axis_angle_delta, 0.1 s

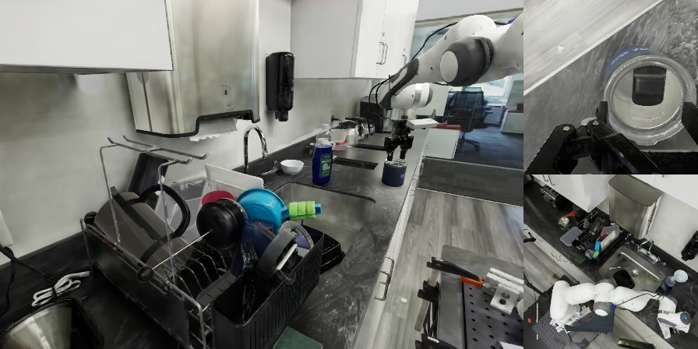R 390 -647 118, -1 2 -100, 54 84 1, 71. Camera 256 568 437, 54 -77 -34, -82 -57 -1

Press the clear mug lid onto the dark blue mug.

position: -0.7 0.5 -0.7; rotation: -0.56 -0.06 -0.82 1.9; gripper: 7.1
